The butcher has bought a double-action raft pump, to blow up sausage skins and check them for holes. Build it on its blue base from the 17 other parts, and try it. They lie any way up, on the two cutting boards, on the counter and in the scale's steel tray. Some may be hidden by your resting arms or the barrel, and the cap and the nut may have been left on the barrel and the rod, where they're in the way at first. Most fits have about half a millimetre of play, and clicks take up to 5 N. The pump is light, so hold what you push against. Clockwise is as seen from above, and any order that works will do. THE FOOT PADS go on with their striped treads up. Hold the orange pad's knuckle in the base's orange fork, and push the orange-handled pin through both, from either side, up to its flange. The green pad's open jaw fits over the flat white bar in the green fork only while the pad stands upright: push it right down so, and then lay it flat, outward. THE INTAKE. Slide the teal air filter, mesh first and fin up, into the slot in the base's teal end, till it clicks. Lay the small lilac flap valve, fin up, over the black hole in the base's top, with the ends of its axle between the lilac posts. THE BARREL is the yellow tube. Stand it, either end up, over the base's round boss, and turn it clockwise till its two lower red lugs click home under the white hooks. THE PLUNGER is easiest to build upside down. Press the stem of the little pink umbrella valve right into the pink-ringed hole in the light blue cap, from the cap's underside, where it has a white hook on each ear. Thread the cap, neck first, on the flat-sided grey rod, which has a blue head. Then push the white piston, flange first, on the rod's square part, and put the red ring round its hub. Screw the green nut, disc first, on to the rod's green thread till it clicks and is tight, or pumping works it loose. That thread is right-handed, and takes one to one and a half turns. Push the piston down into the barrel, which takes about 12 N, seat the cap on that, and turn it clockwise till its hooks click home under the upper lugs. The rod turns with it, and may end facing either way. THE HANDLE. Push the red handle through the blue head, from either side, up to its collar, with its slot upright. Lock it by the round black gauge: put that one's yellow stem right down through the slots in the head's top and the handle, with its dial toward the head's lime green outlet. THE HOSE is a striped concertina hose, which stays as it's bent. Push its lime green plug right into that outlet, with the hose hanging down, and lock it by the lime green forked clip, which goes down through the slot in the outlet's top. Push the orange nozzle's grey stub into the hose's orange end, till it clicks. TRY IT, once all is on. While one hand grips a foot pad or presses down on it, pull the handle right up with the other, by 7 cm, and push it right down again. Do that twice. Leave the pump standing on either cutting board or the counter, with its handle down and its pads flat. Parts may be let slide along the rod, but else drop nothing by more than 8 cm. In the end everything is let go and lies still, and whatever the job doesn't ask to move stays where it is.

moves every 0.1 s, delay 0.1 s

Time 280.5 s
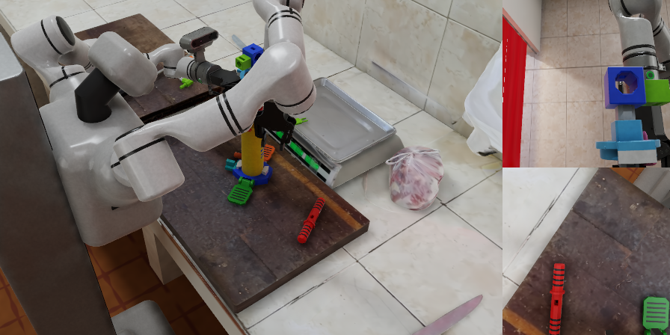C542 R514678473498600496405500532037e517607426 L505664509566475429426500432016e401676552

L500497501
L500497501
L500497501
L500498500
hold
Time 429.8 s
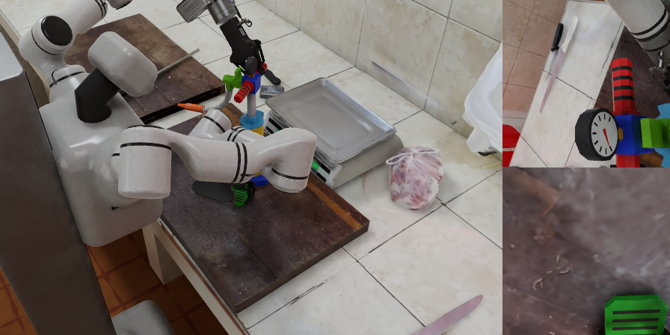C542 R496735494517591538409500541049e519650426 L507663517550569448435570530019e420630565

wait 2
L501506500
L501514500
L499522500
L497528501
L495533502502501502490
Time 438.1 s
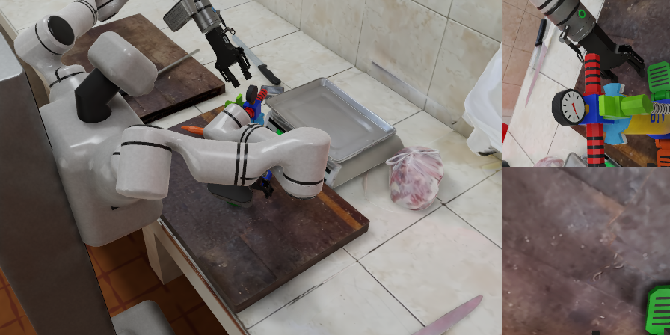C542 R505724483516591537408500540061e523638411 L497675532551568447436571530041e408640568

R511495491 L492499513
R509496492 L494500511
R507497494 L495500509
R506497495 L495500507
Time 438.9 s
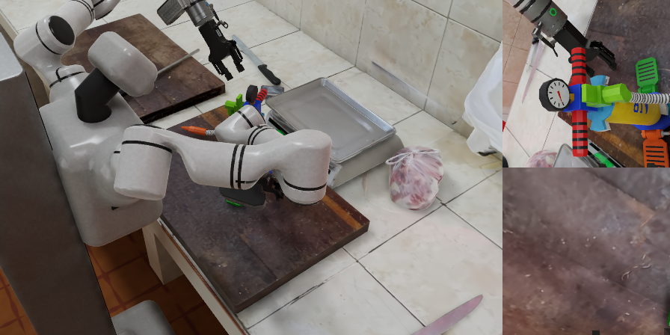C542 R511721478516591537408500540061e522632402 L493675538551568448436571530041e405639569

R502499498 L498500503
hold
hold
hold
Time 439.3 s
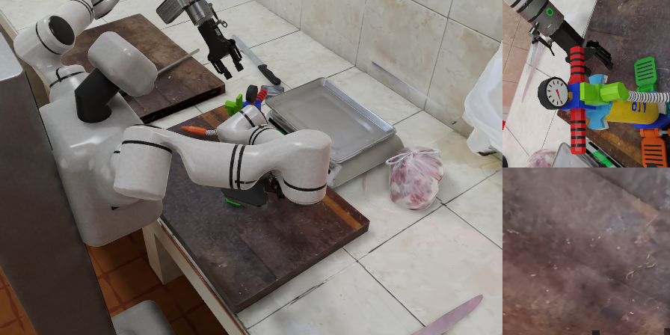C542 R512721478517591537409500541061e522631401 L492675539551568448436571530041e404639569

hold
hold
hold
hold
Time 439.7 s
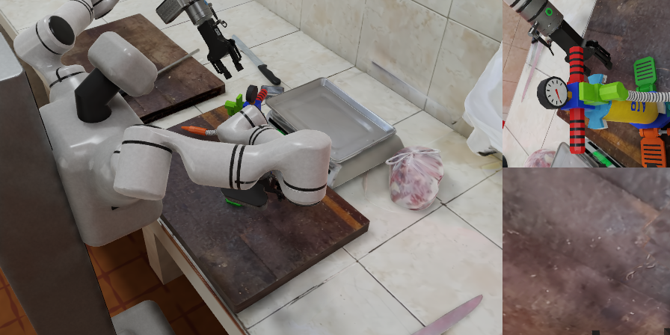C542 R512721477517591537409500541061e522631401 L492675539551568448436571530041e404639569

hold
hold
hold
hold
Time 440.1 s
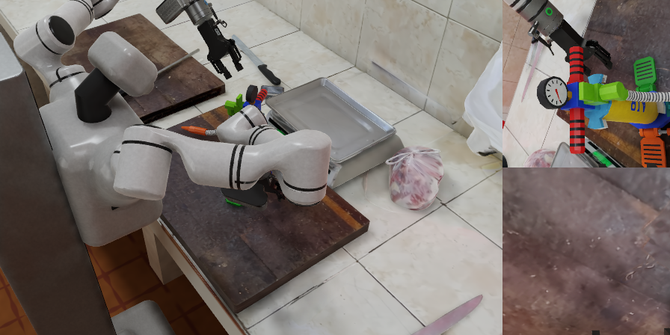C542 R512721477517591537409500541061e522631401 L492675539551568448436571530041e404639569

hold
hold
hold
hold
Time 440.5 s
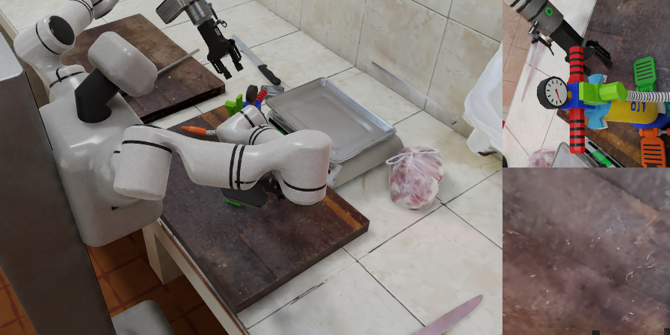C542 R512721477517591537409500541061e522631401 L492675539551568448436571530041e404639569

done
